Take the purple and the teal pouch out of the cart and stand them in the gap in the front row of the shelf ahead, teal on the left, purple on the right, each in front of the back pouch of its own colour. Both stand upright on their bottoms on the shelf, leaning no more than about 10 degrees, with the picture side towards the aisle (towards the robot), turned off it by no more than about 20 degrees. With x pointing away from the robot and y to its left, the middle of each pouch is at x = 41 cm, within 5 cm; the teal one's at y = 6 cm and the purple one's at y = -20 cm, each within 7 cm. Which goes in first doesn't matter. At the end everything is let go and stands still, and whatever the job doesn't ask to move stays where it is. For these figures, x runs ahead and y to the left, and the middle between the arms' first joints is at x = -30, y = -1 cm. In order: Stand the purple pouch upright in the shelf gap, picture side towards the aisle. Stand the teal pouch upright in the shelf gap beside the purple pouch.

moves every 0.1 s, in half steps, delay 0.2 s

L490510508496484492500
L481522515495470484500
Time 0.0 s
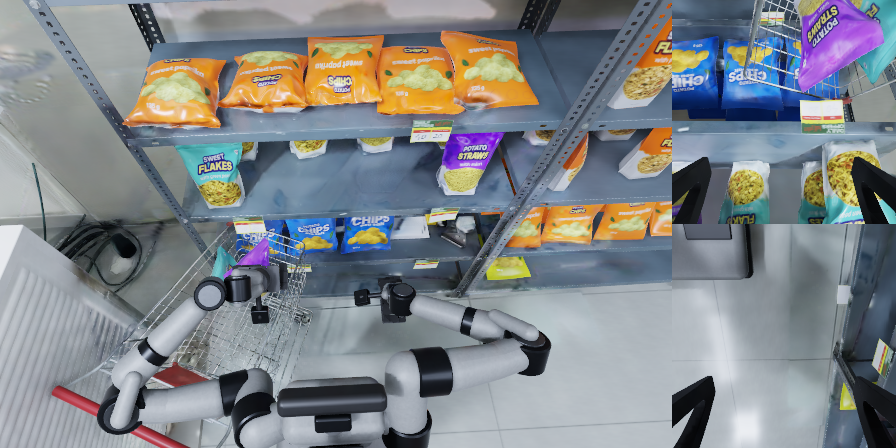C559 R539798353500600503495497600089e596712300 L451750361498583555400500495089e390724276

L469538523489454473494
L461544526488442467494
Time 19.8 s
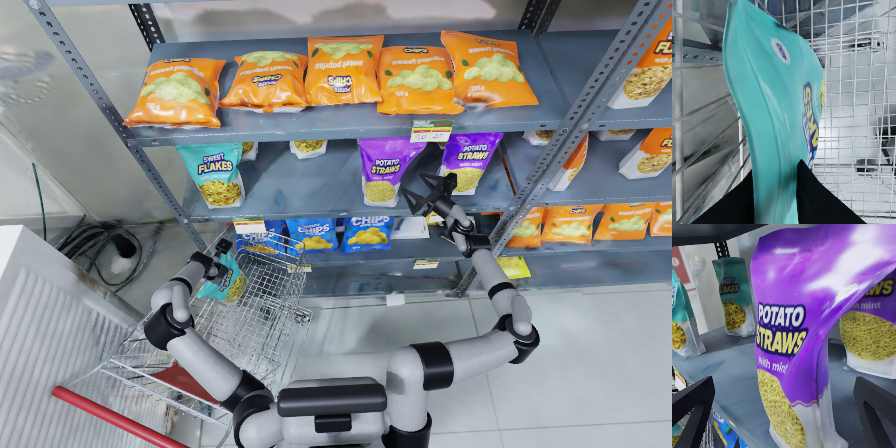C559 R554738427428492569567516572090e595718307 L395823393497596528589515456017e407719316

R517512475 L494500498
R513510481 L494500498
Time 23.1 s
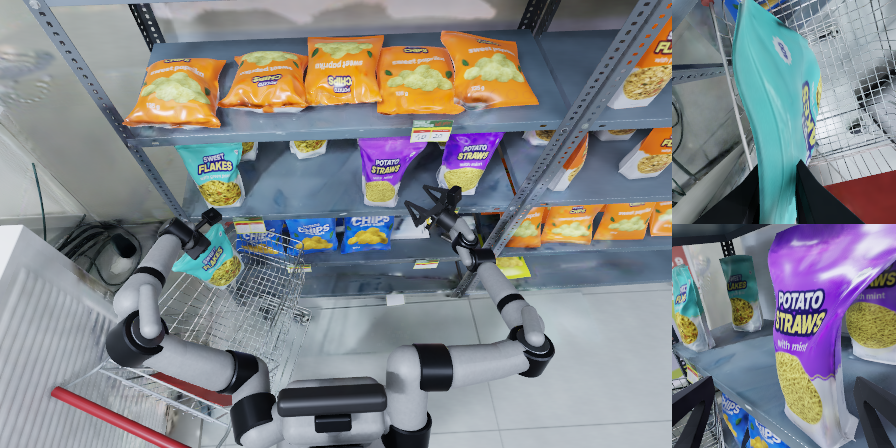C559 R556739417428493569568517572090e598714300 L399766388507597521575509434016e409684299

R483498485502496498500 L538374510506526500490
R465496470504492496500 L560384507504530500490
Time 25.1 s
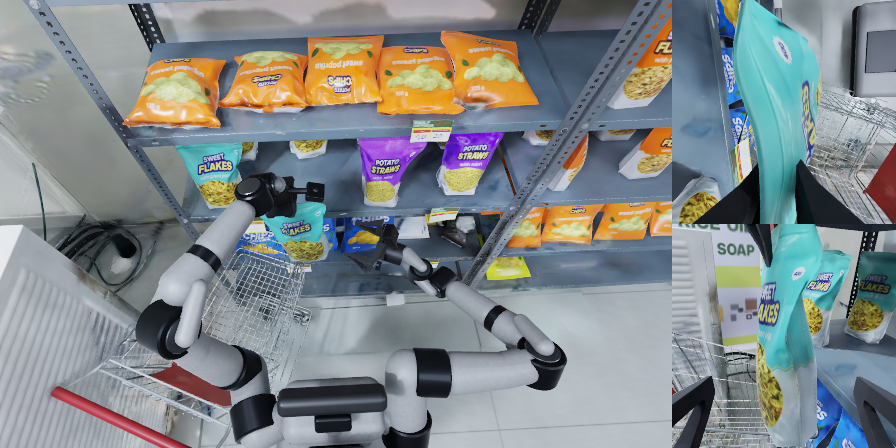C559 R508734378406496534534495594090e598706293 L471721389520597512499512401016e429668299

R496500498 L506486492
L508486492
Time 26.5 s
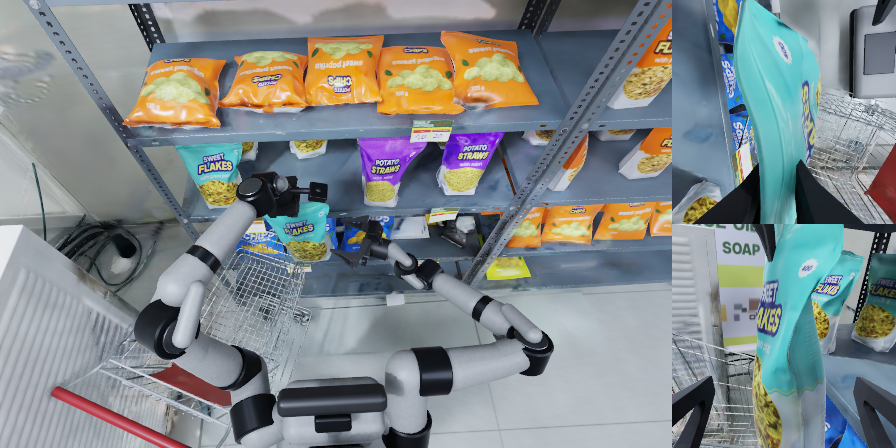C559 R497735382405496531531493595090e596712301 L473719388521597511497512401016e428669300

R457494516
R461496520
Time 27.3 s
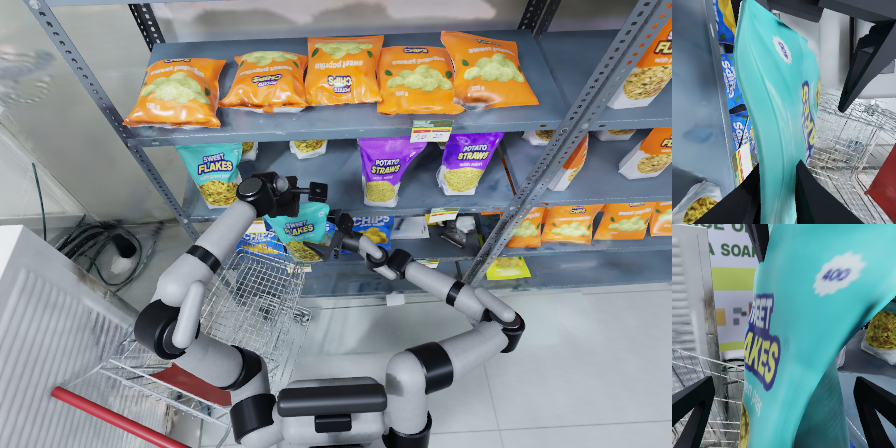C559 R480735387405495531531494595090e589720314 L473719388521597511497512401016e428669300

R490494510
R490494508
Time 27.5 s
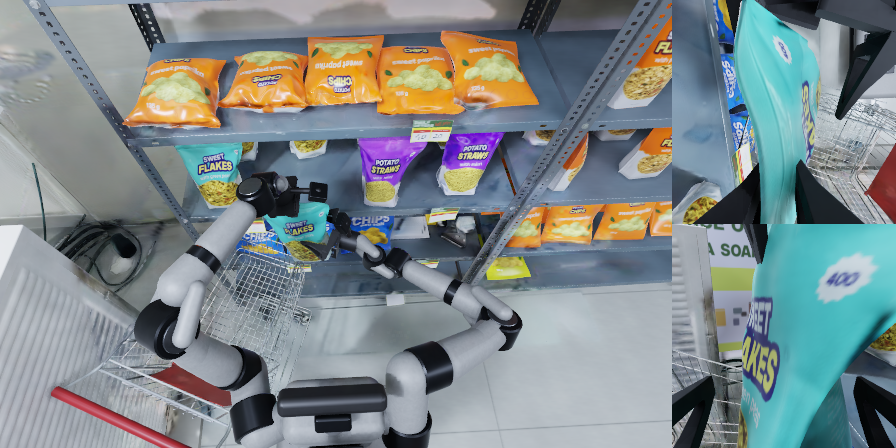C559 R479735387405495530531494595090e588721315 L473719388521597511497512401016e428669300

R490494508
R494494508
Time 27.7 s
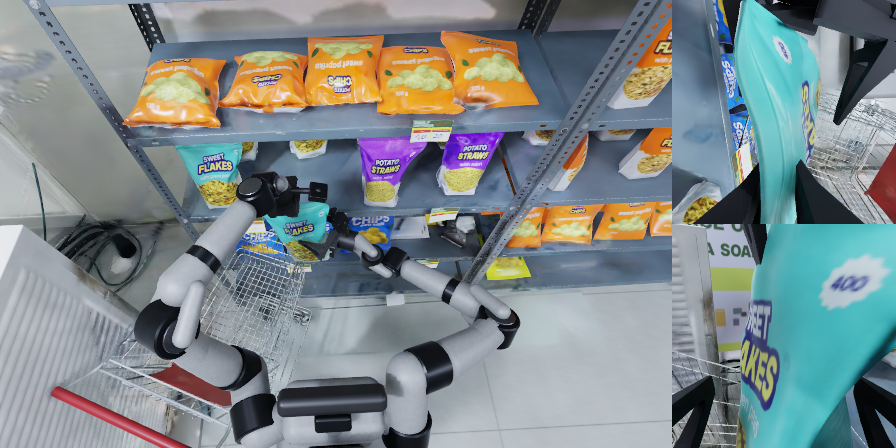C559 R477735388405495530531494595090e587721316 L473719388521597511497512401016e428669300

R498496508502500500460
R500496506502500500460
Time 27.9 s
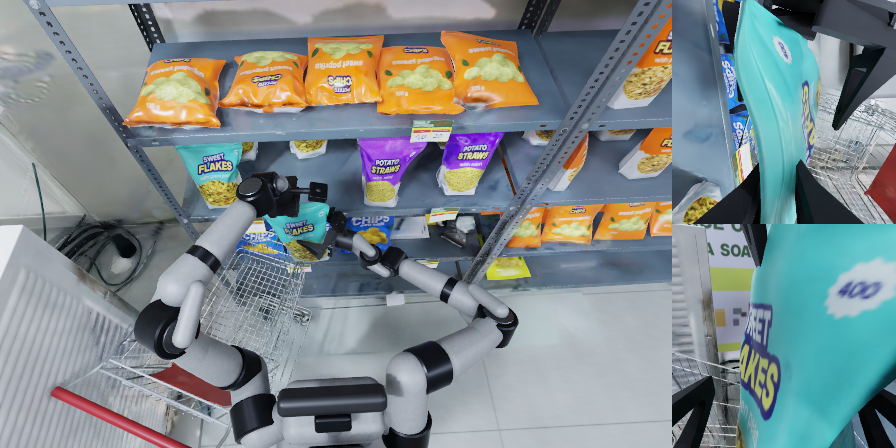C559 R476735388405495530531494595090e587721317 L473719388521597511497512401016e428669300

R496496502500500502460
R496494498500500502460
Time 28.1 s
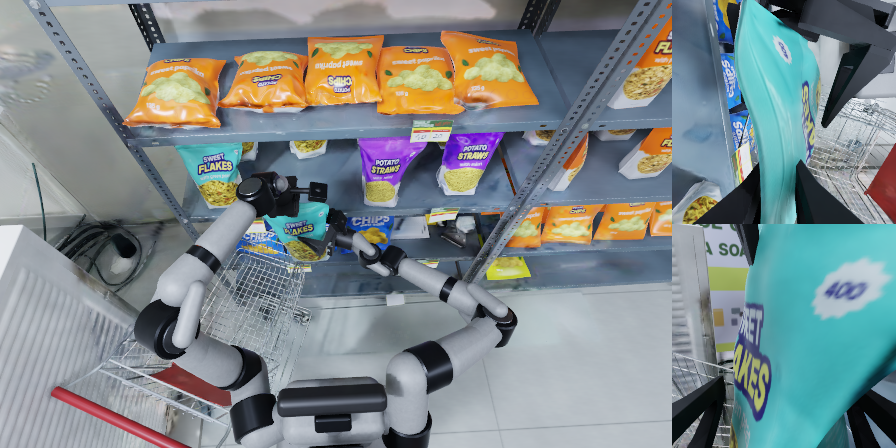C559 R477735389405495531531493595068e586722317 L472719388521597511497512401016e428669300

R496494498500500502460
R498496500500500502460
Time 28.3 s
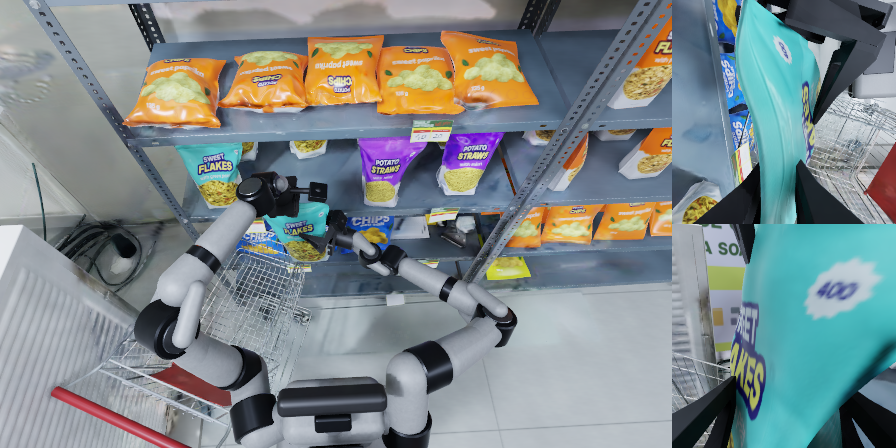C559 R477735389405495531531493595059e586722317 L472719388521597511497512401016e428669300

R498496500500500502460
R498496500
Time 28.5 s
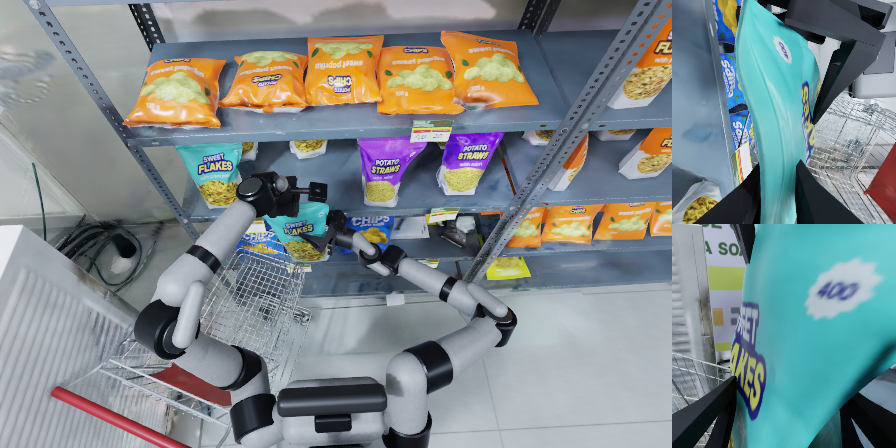C559 R477735389405495531531493595059e586722317 L472719388521597511497512401016e428669300

R498496500
R498496500
R498496500
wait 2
L500500498500500500530
L500500498500500500530
L500502498500500502524
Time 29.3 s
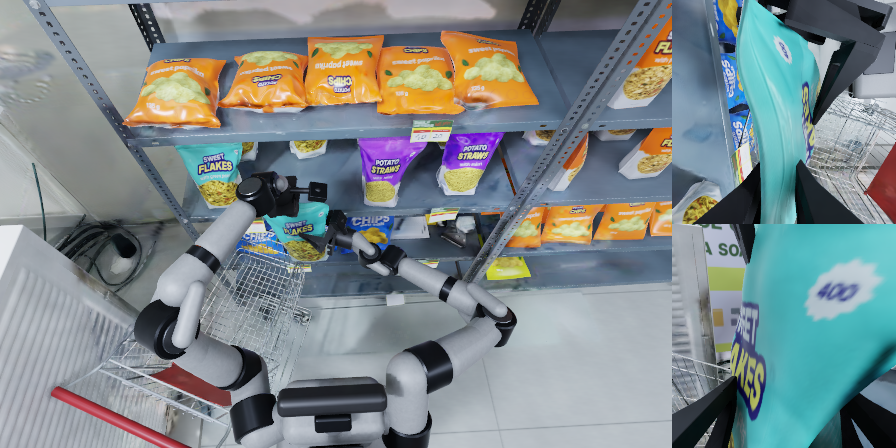C559 R476735389405495531531493595059e586722317 L472719388521597511497512401018e428669299

R504496500 L496506500498500502505
R504496502 L496506502
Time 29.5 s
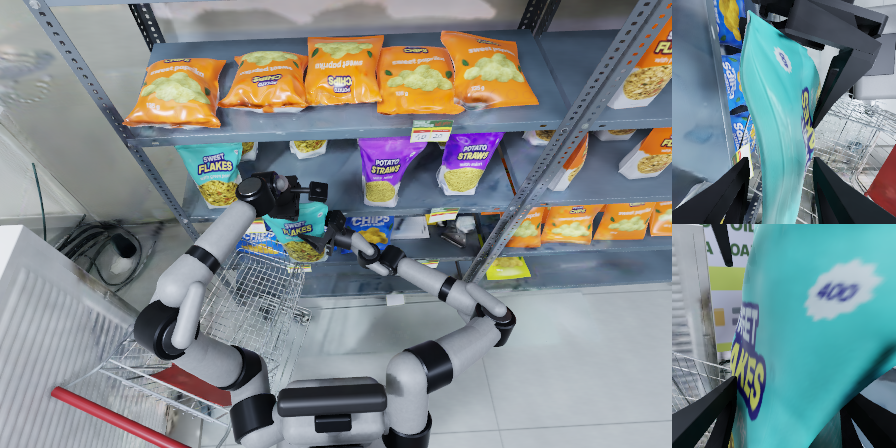C559 R476736389405495531531494595059e586722317 L473718388521597511497512401042e428669299

R504496500 L498504502
R502496500
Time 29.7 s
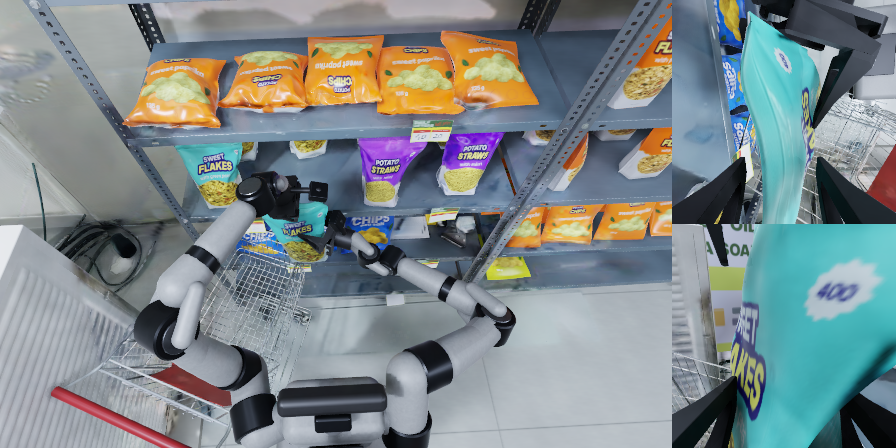C559 R476736389405495531531494595059e586722317 L473718388521597511497512401044e428669299

R500496500 L480468499
L464434498
L452416498
L452416494
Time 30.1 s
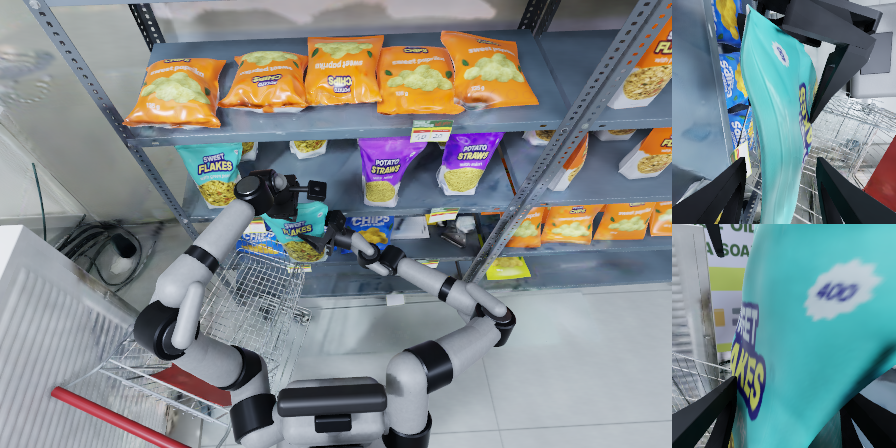C559 R476735389405495531531494595059e586722317 L471715388521597510497511401044e428669299

R497498528498504504490 L435448485
R493500556494506510490 L417474478
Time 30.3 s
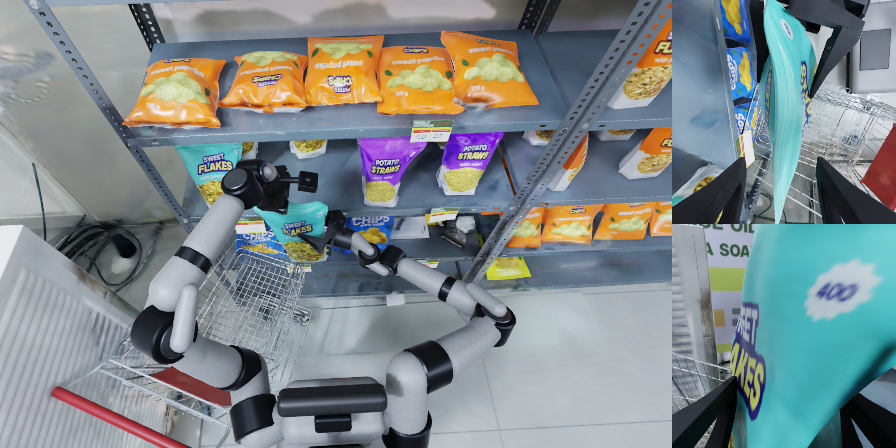C559 R476735389405495531531494595059e586722317 L466706387521597510497511401044e427668297

R490500594491510514490 L419492476
R485508603489508516490 L433498477
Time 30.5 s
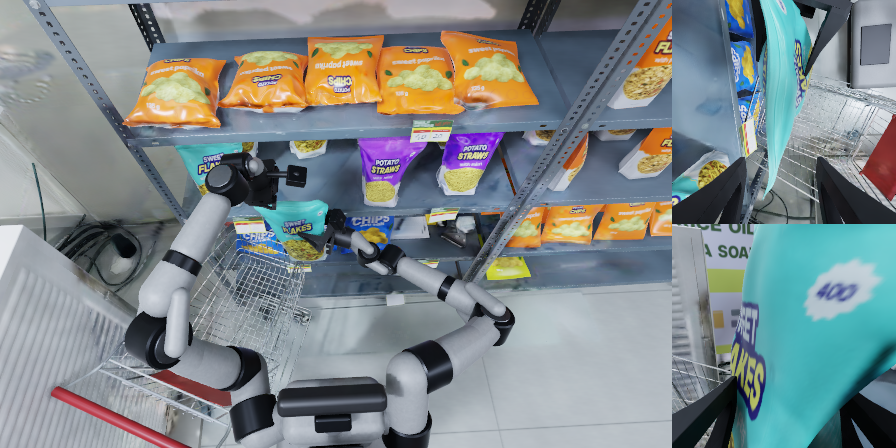C559 R476735392406493532533495594059e585723319 L459701386520597512497512401044e425668294

R481512607489504514490 L455500482
R479510603492502510490 L469498486
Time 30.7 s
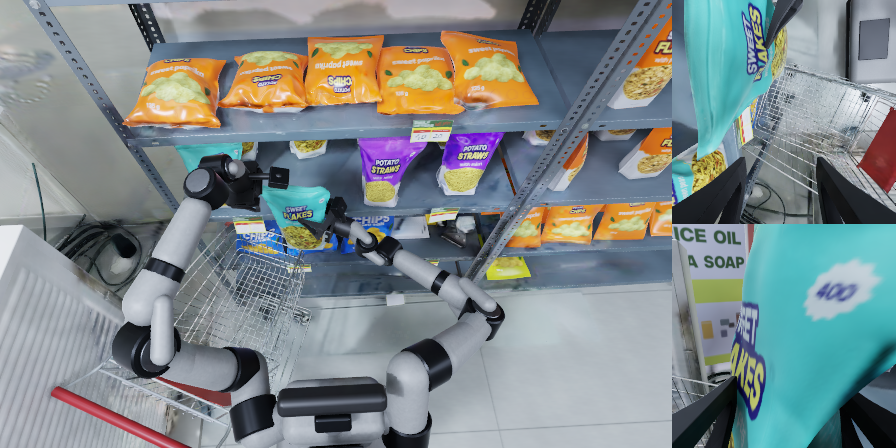C559 R476734403408490537537499593059e580727323 L451701384521597511498512401044e420669291

R479506601496500506490 L486502491
R481504599 L494504494e511484486
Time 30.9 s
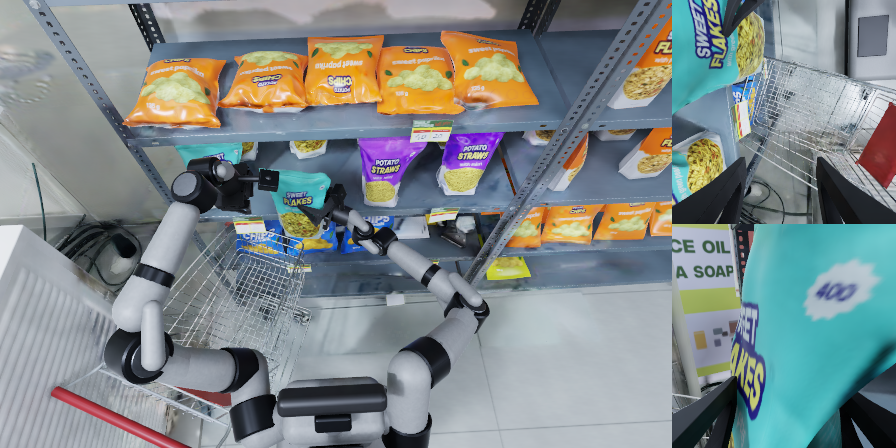C559 R475735415409487539539503592059e574731328 L447700383521597512498512401044e417670290

R480502591 L498504496e517480487
R478500585
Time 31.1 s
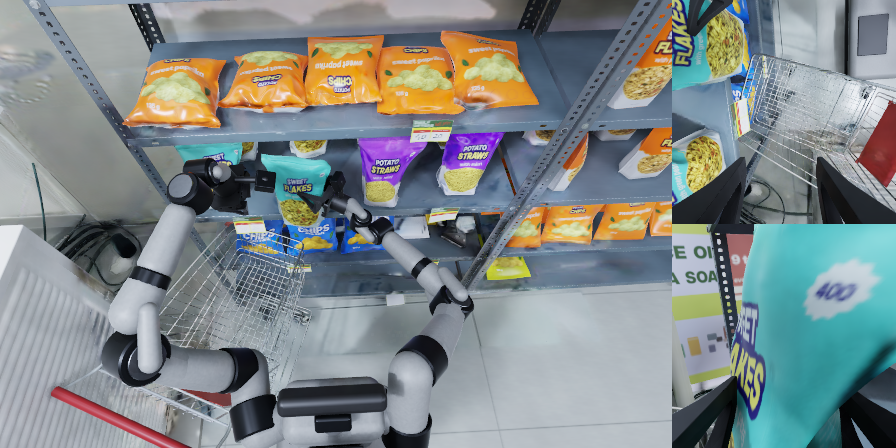C559 R474736426410485540540505591059e566734332 L446701382522597511498512401044e417670289

R477496567 L506498500
R474496549 L504500500
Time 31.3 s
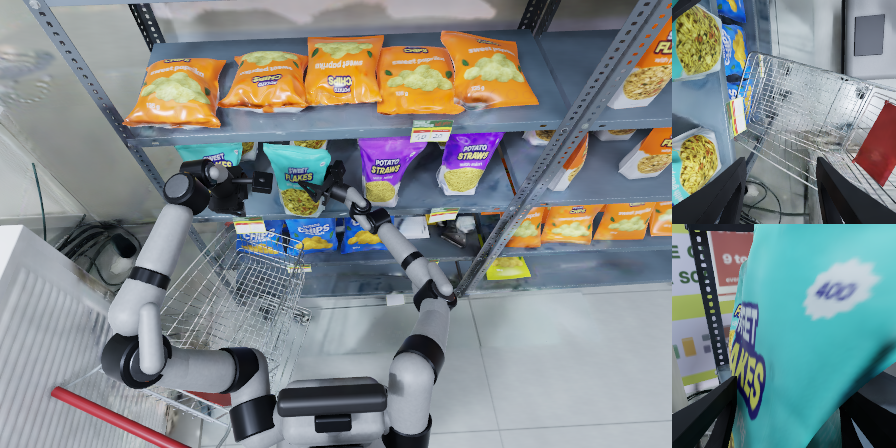C559 R475737436410486541541505591059e557734336 L445701381522597510498511401044e418669288

R473504529 Le514486493
R475508519 Le518482491
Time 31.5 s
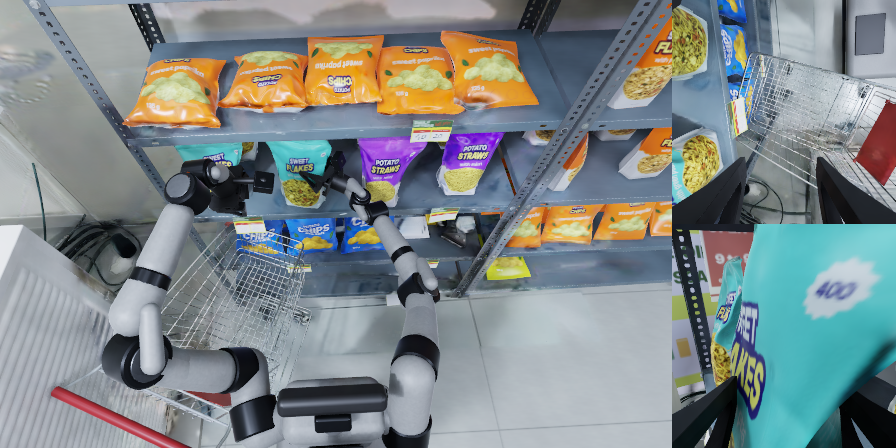C559 R475737444410486541541505591059e547732339 L445700381521597511498511401044e419668288

R478512505e454496506
R476516495
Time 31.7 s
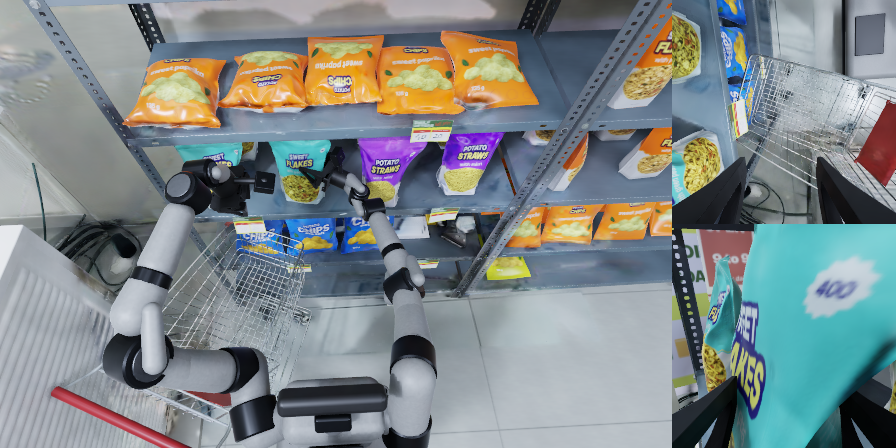C559 R474737448410486541541505591059e539729341 L446701381521597510497511401044e419667287

R478516491
R490514494
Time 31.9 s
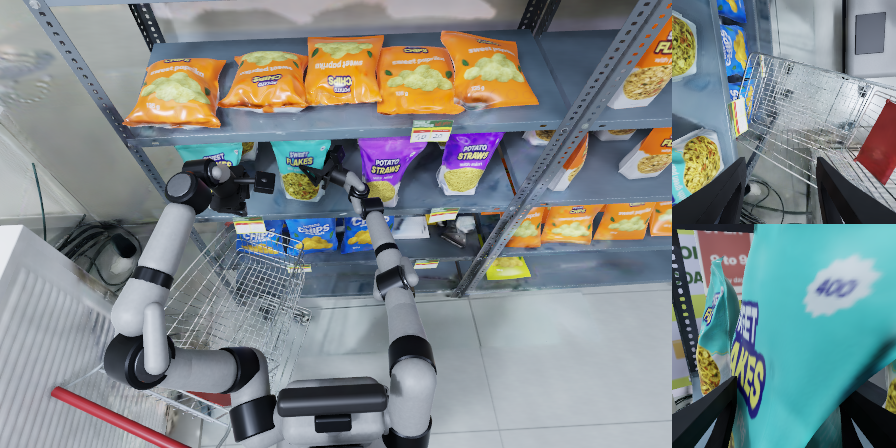C559 R473737449410485541541504591059e535729342 L445700381521597511497511401044e420667287

R494508496
R494506496
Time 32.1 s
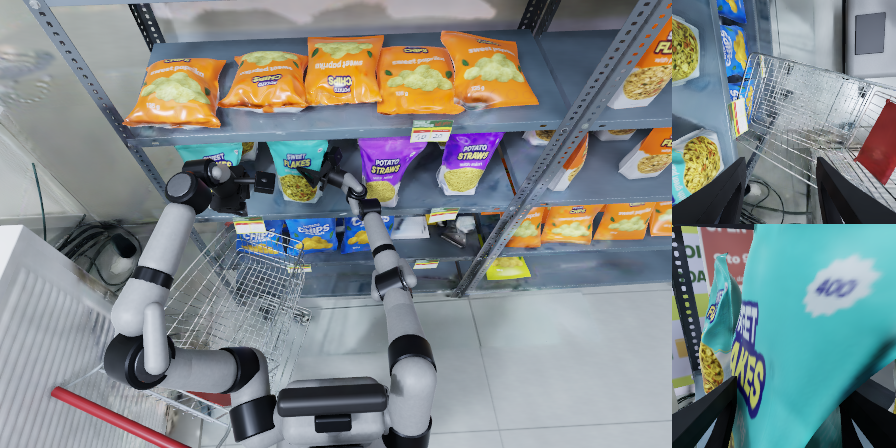C559 R472738448410485540540505591059e534730342 L446700381521597511497511401044e420667287

R494506496
R494506496
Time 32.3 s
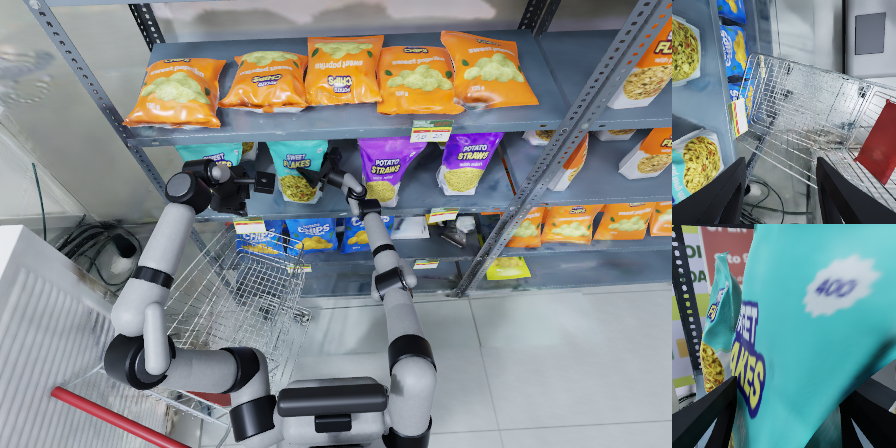C559 R472739448410485540540505592059e534730342 L446700381521597511497511401044e421666287

R496506498
R496506498
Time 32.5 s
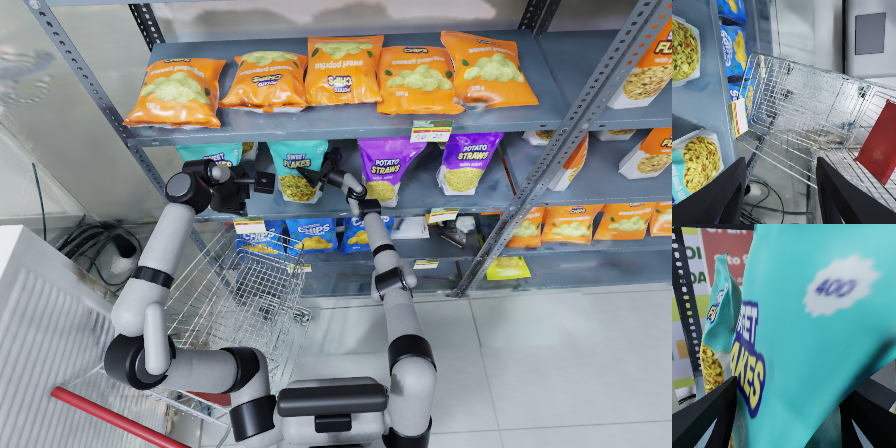C559 R472739448410485540540505592059e534730342 L445700381521597511497511401044e421666287

hold
hold
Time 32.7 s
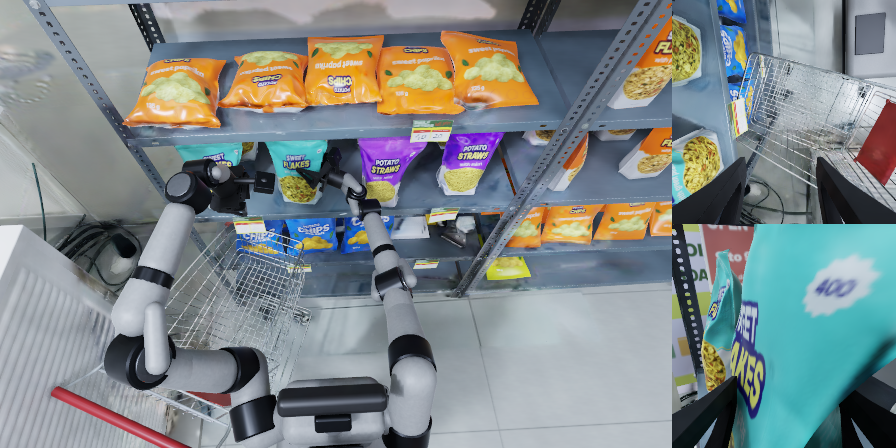C559 R472739448409486539539505592059e534730342 L445700381521597511497511401044e421666287

hold
hold
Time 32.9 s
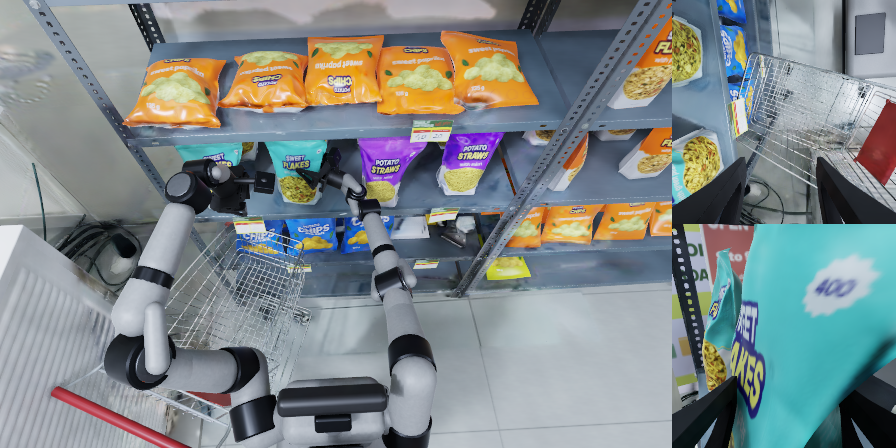C559 R472740448409486539539505592059e534730342 L445700381521597511497511401044e421666287

hold
R498500500500500500533
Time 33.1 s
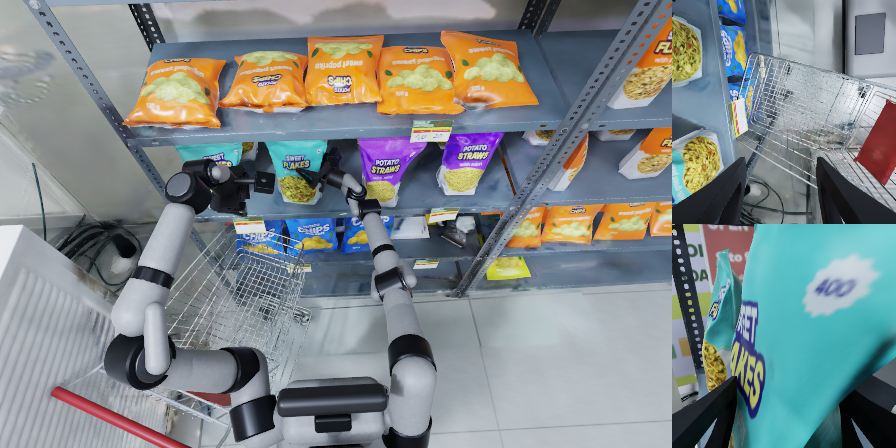C559 R472740448409486539539505592059e534730342 L445700381521597511497511401044e421666287

R500498500500500500533
R500498500500500500528
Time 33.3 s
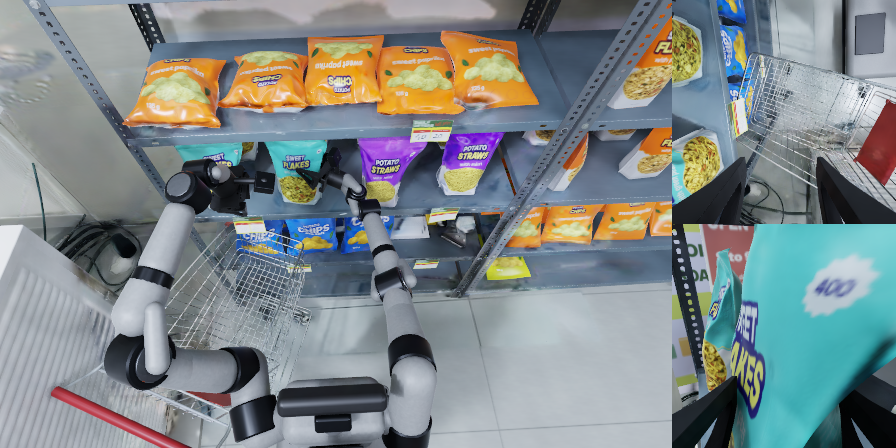C559 R472740448409486539539505592060e534730342 L445700381521597511497511401044e421666287

R502508500498500500508
R504512500
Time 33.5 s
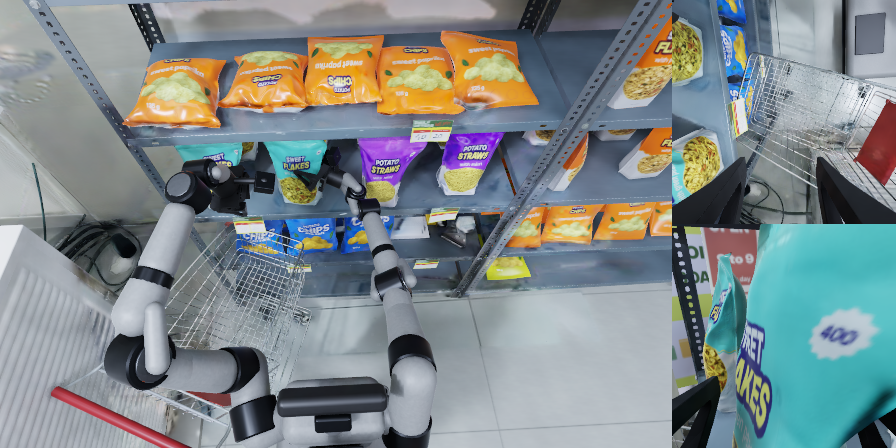C559 R471738448409485539539505592086e534730342 L445700381521597511497511401044e421666287

R502510500
R502506500
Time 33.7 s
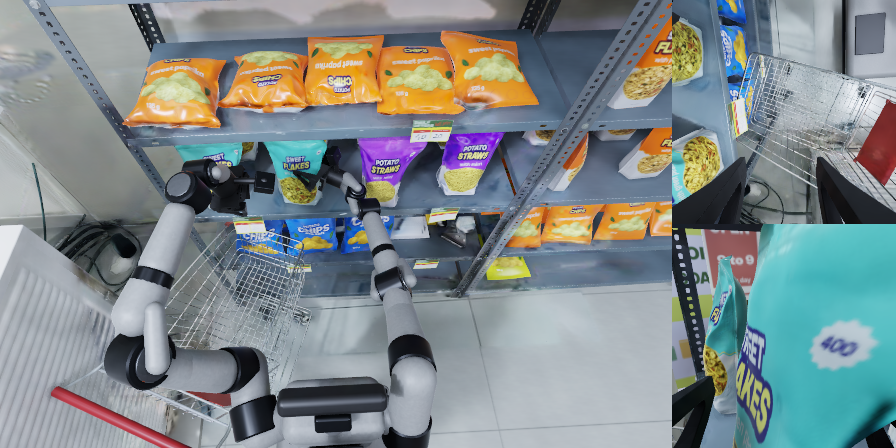C559 R471738448409484539539505592089e534730342 L445700381521597511497511401044e421666287

R506500494500504500500
R518506493498508500500
R544502498500518496500
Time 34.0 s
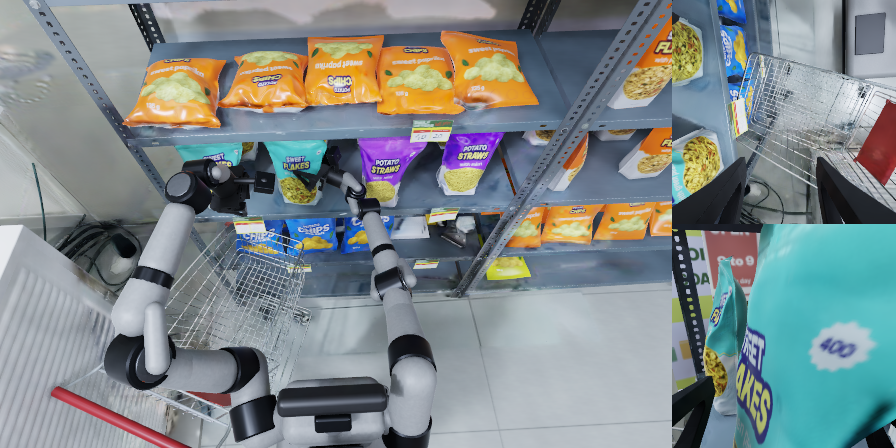C559 R471738447409484539538506592089e534729341 L445700381521597511497511401044e421666287

R574492494502528498500e621508478
R589494484502534498500e638510469
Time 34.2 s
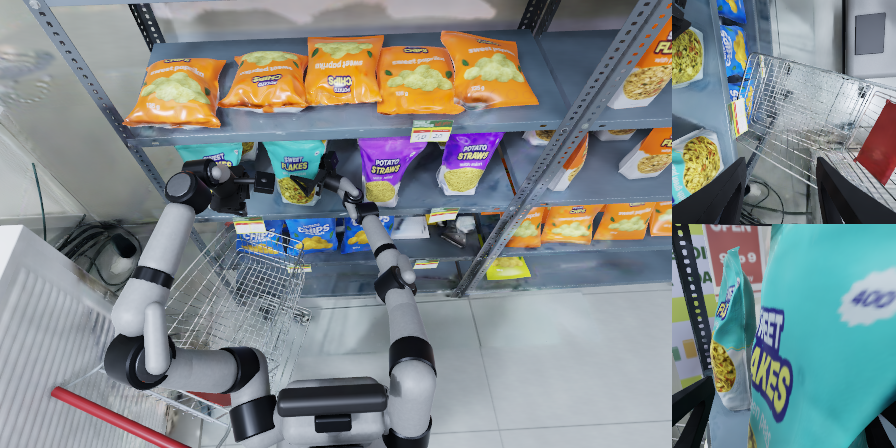C559 R470740445410485541540507591089e537727341 L445700381521597511497511401044e421666287

R590502460500530500500
R579520436496524498500
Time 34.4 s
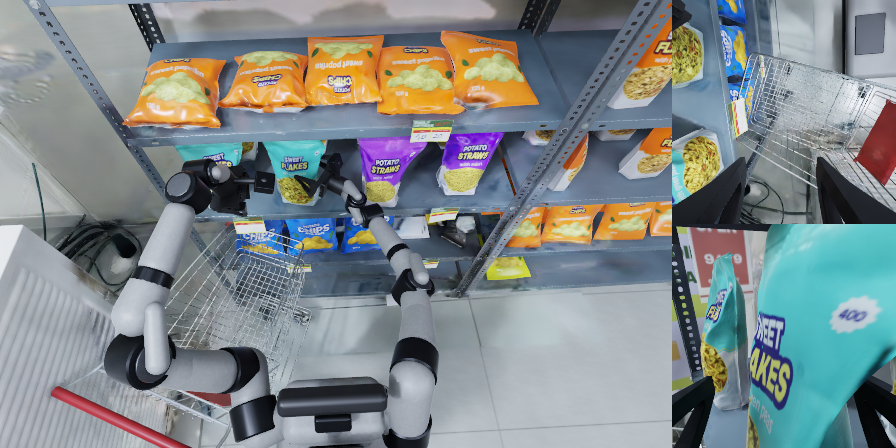C559 R475737443414484548548505587089e548727338 L445700381521597511497511401044e421666287

R558508413498514500500
R545502402500506498500
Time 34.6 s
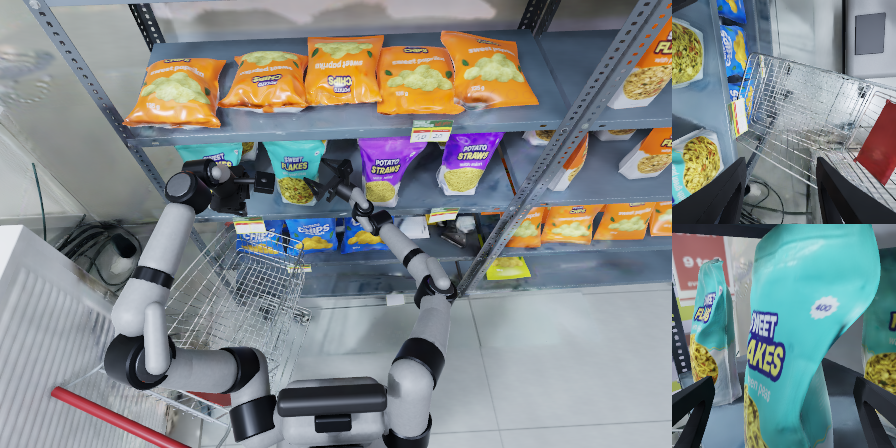C559 R483738438419485556556506582089e561727334 L445700381521597511497511401044e421666287

R534498410
R532492425
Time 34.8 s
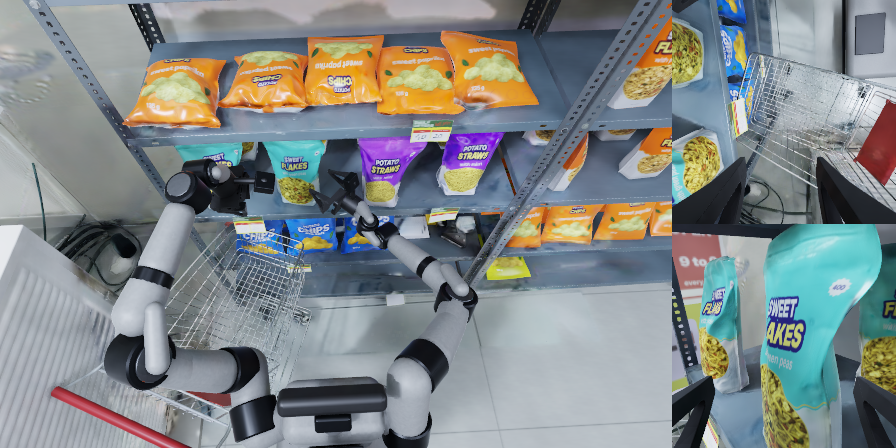C559 R487739428420485559558507581089e571725329 L445700381521597511497511401044e421666287

R525494447e540488468
R516498463e527496475
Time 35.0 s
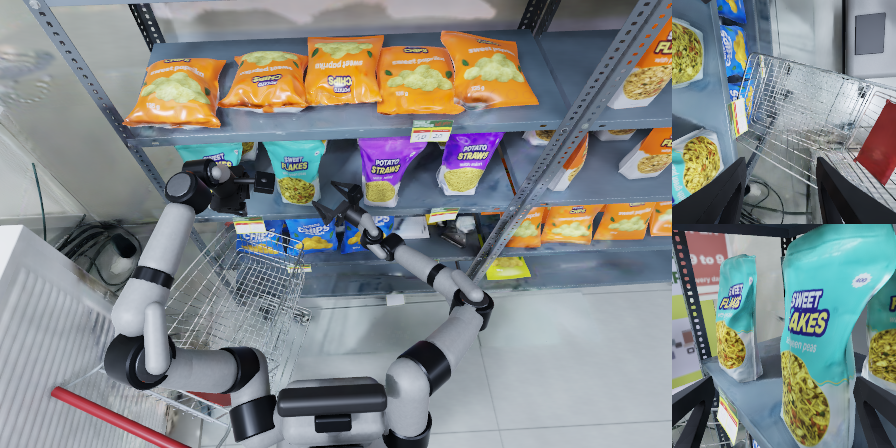C559 R489739418420486559559506581089e577722325 L445700381521597511497511401044e421666287

R511504484
R508506496
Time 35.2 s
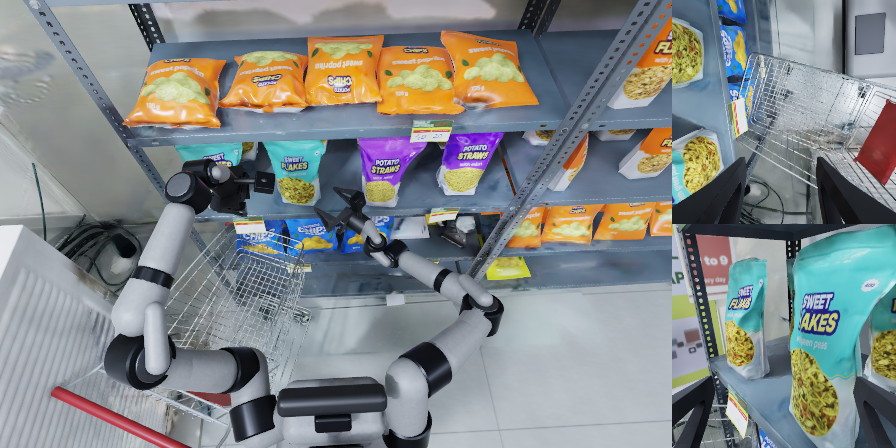C559 R490738413420485559559505581089e580720322 L445700381521597511497511401044e421666287

R506506500
R504506500
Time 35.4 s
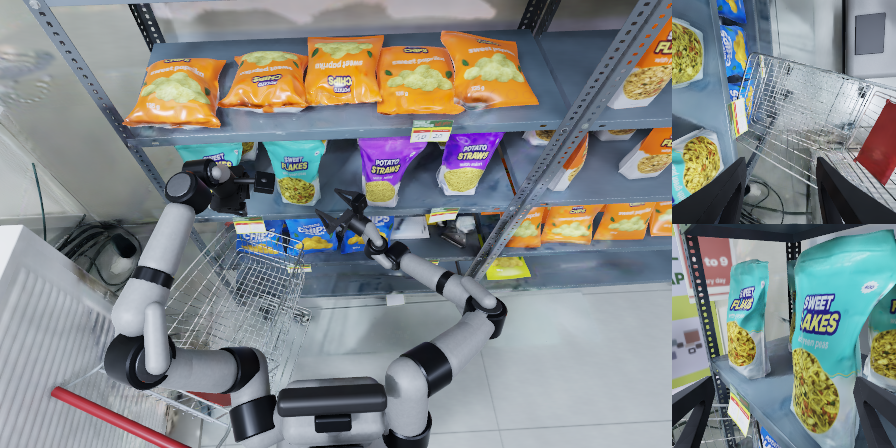C559 R491738412421485559559505581089e582720321 L445700381521597511497511401044e421666287

R504506500
R504504500
R502504500
hold
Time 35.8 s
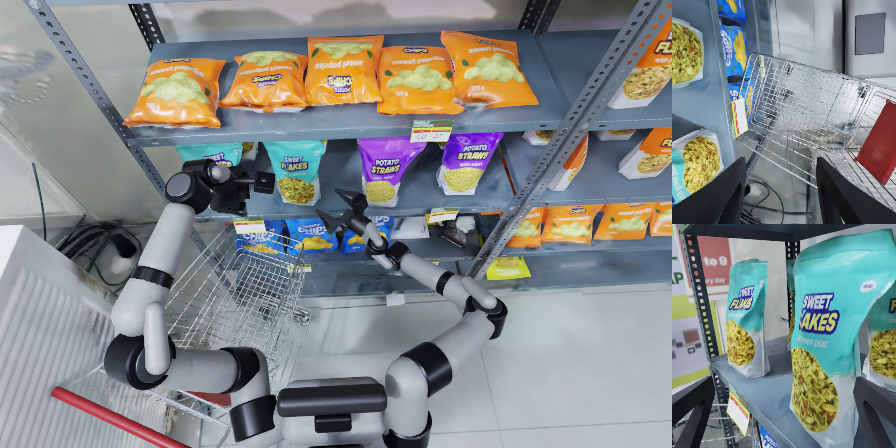C559 R492738412421485559559505580089e582720321 L445700381521597511497511401044e421666287

hold
hold
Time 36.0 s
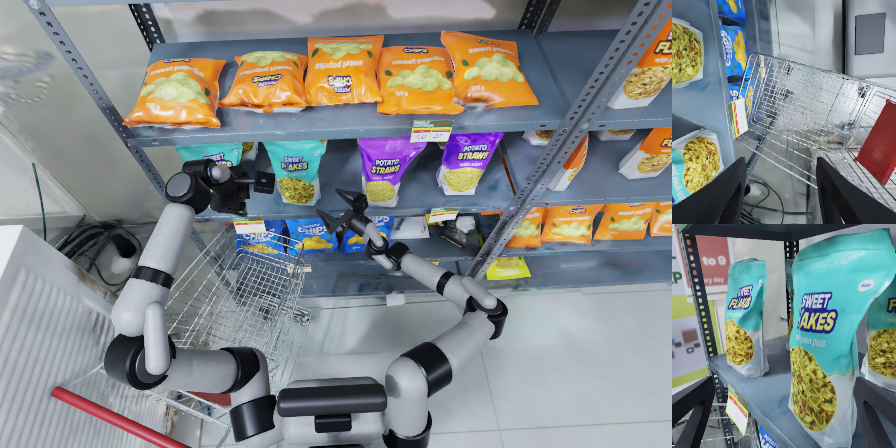C559 R492738412421485560560505580089e582720320 L445700381521597511497511401044e421666287

hold
hold
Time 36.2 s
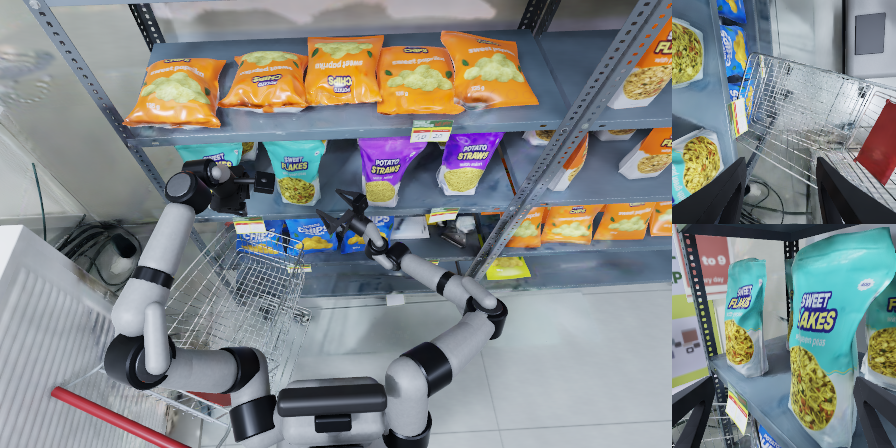C559 R492738412421485560560505580089e582720320 L445700381521597511497511401044e421666287

hold
hold
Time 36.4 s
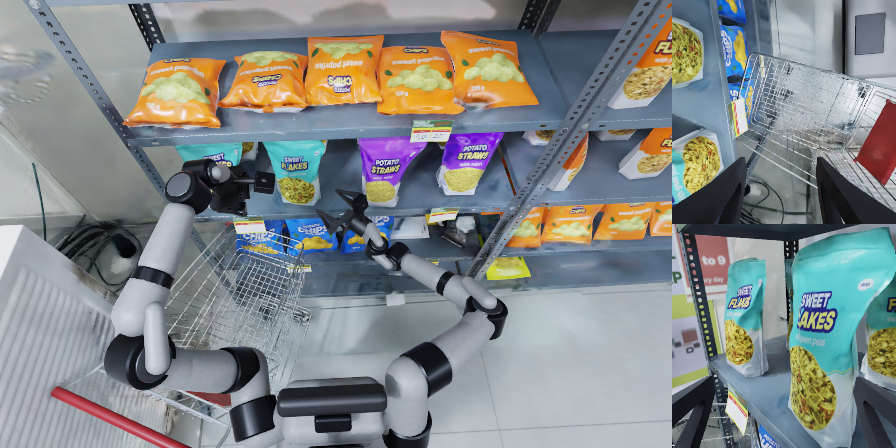C559 R492738412421485560560505580089e582720320 L445700381521597511497511401044e421666287

hold
hold
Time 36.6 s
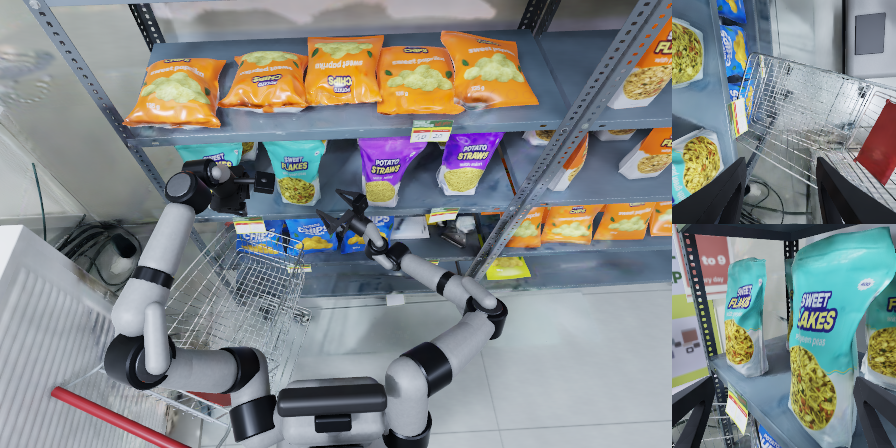C559 R492738412421485560560505580089e582720320 L445700381521597511497511401044e421666287

hold
hold
